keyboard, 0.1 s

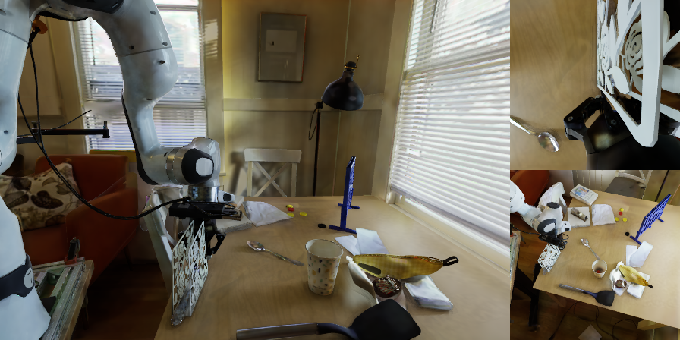R -145 412 624, -2 97 -23, -100 0 6, 23. Camera 428, 0 22 98, 100 -2 0

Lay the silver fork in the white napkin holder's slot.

> z15
